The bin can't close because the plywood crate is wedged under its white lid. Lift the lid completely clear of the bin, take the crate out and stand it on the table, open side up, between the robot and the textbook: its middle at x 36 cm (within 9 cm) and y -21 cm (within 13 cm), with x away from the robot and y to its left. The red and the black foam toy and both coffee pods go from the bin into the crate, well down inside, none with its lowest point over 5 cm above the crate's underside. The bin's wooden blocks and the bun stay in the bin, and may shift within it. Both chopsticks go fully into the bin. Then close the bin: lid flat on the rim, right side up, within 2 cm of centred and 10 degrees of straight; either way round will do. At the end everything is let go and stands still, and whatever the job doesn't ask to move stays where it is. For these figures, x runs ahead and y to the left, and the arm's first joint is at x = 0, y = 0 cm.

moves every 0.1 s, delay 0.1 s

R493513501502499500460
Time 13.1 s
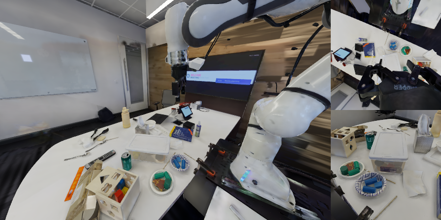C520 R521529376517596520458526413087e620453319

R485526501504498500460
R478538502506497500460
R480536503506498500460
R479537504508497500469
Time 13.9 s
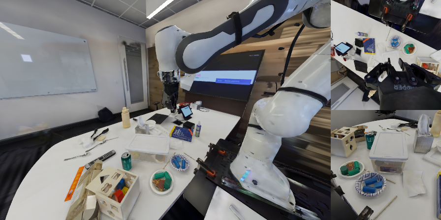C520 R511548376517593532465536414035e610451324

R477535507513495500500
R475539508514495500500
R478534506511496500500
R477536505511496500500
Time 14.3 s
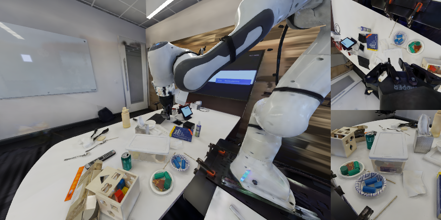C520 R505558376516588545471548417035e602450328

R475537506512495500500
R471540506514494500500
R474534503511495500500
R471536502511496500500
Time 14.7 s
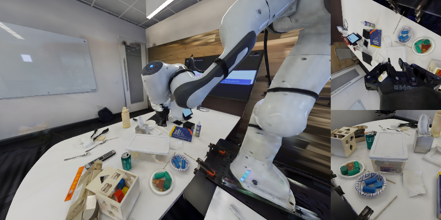C520 R501569378515580557477559423035e591451334

R469536504511496500500
R468539505513496499500
R473533503511497498500
R472535502512497498500
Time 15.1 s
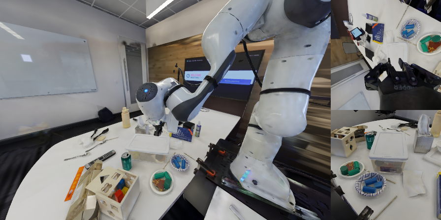C520 R494580379512573567482568429035e578455343

R471535501513497497500
R469538502515497497500
R473533502512498498500
R472535503512498498500
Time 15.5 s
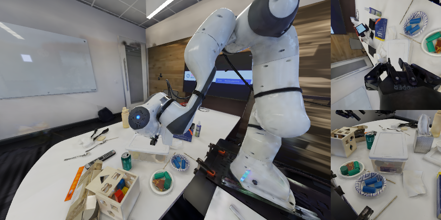C520 R488590378511564576488576437035e564463350

R471536505513498498500
R469538506514498498500
R474533504512498498500
R473535504512499498500
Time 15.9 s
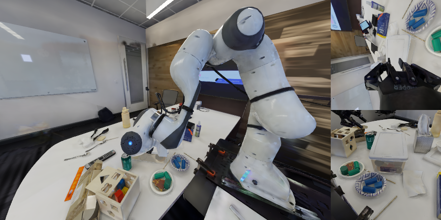C520 R482601379510556582493583445035e550474353

R472535505512499498500
R470536506512499499500
R473531505511499499500
R476529505508500500500
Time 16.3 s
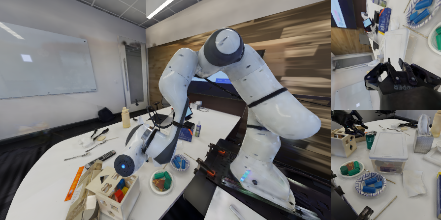C520 R476612380509548587496588452035e540486352

R478524505506500501500
R480519505504500501500
R482515505504501501500
R484511505504501501500
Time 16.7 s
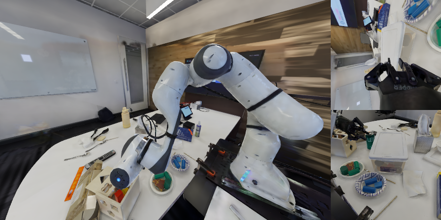C520 R472620380510547588497588453035e534495351

R486508504504500501500
R488506504504500501500
R489505504504499501500
R489504504504499501500
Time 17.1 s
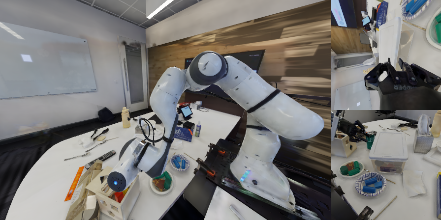C520 R470624380510547588496588454035e532499351

R489504504504499501500
R490502503504500501500
R492500503503500501500
R493497503503500501500
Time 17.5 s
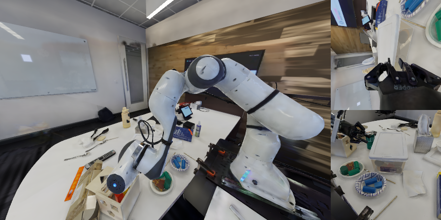C520 R468626380510546588496589454035e531501351

R494495503503500501500
R495495503504499500500
R496495503504499500500
R496496502503499500500
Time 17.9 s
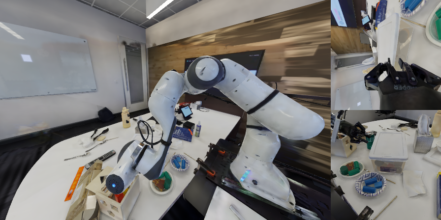C520 R468626381510545589496589455035e531502350

R497497501
R498498501
hold
hold
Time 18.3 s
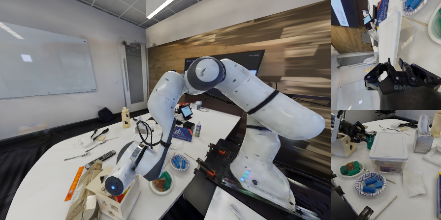C520 R467625381509544589496590457035e531503349

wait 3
R501508507
R502515515
R503519523
R502521527
R501518519
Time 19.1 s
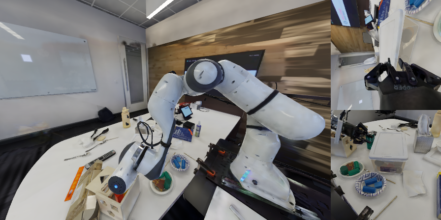C520 R468628387510541591498591459035e530504350

R499513510496501502500
R498509503496500502500
R497506499496500502500
R498506498496500502500
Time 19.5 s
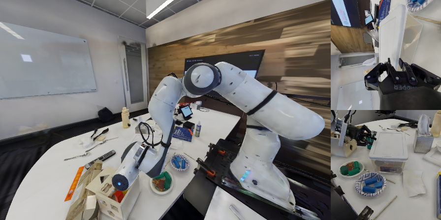C520 R468629390510540591497591460035e530506352

R498506498496500502500
R499505499497500502464
R500503500497500501464
R501502501498501501466
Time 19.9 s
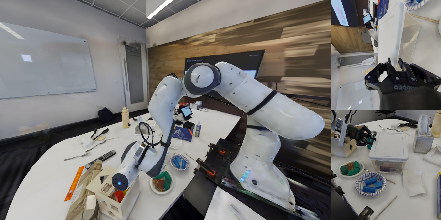C520 R467631389509543590497590457024e530506352

R501500501499500501475
R502500500499500500483
R502500499499500500483
R502500499499500500484
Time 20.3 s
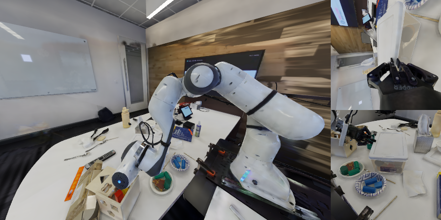C520 R467631390509543590496590457016e530506352

R502500499
R502500499
R502501499
R502501499
R502477501508500499490
R502454504516500498490
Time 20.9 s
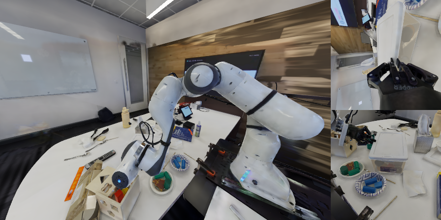C520 R467631390509544589496590456016e530505352

R502432504524500497490
R500415503529499497490
R498430500524499498485
R498451498517499498487
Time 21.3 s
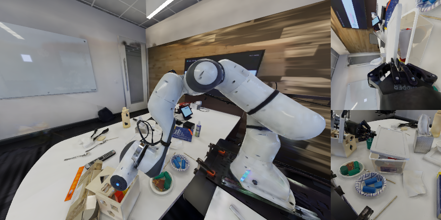C520 R468616391510527596497596473012e530503349

R500468500511499498488
R501478502508500498488
R501480503508500498488
R500480502507500498490
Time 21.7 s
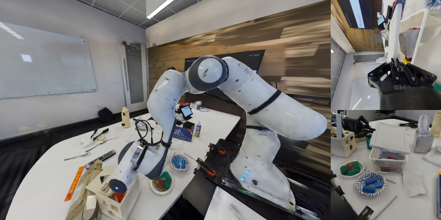C520 R468612391510522597498597478011e531501346

R499483499506500499490
R498488497504500499490
R499493497
hold
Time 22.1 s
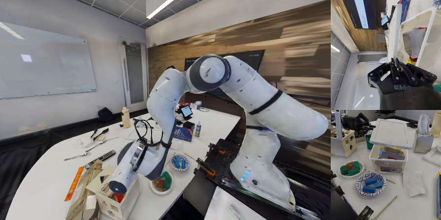C520 R467608391509517598498599483011e531500344

R501502501
R502503502
R502503501
R501503500
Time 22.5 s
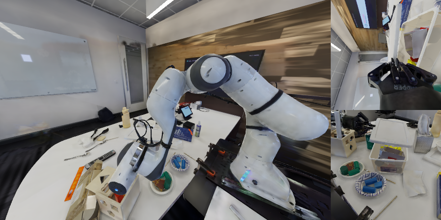C520 R468607391510516598499599484011e531500343

R500503499
R499502499
R498502499
R498502499
R498502499
R499503499
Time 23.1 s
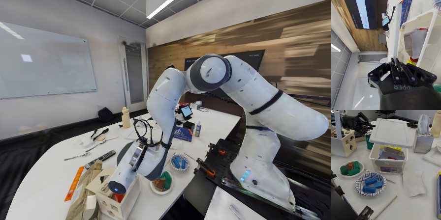C520 R468607391510517598499599484011e531500343

R499503499
R499503499
R499501485497497499490
R499499470495494499490
R499496458493491499490
R501494464494492499490
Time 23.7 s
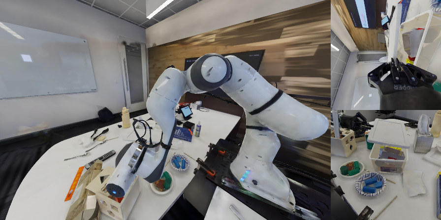C520 R467608385507520598500598480011e531499342

R503489464493489499490
R504486463492486499490
R505486464492484499490
R505481462492481499490
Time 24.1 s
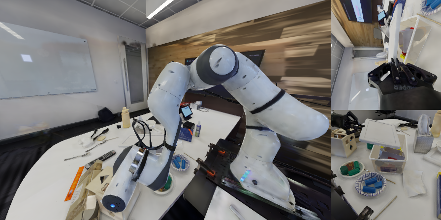C520 R466607372498528596503596472011e534494340

R504478460493478499490
R503479469495480499490
R504480468496478500490
R503481465496476500490
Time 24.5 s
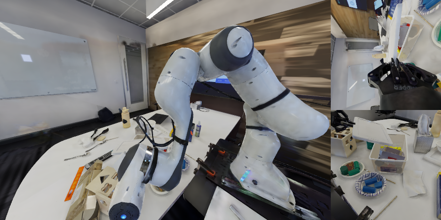C520 R465604360483535592509594466011e539485338

R503485472497480501490
R504487468498478501490
R503489464499476502490
R503492471500480502490
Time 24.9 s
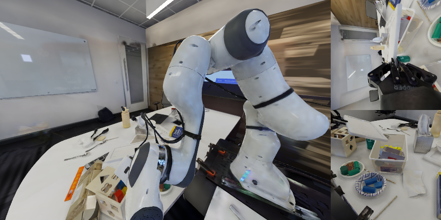C520 R464601350465538586517592466011e543479336

R505494466501479504490
R503497462501478505490
R503498468500481505490
R504500464501481506490
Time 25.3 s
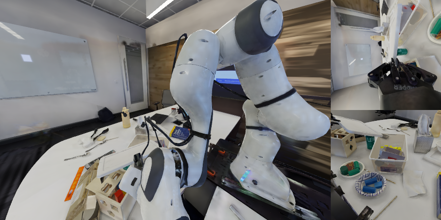C520 R464602339449536578522593471011e545477333

R503501461501480507490
R502501465501482507490
R503504462503483507490
R502507460504483508490
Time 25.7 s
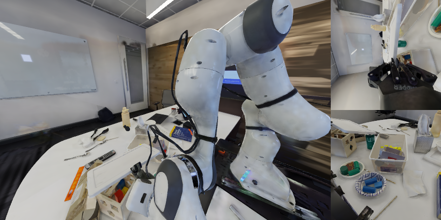C520 R464603328435533569524594477011e545478329

R501509459505483509490
R502517458505486509490
R501523460504488508490
R499527460503490508490
